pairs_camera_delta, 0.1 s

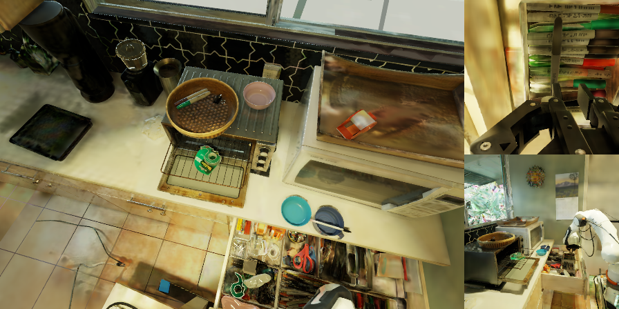R 479 603 764, 35 49 80, 21 -87 45, 24. Camera 882, 0 -46 -89

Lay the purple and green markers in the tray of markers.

position x=-47 y=-56 z=-59 rotation rx=+0.4 ry=-1.7 rz=-1.1 grip=-1
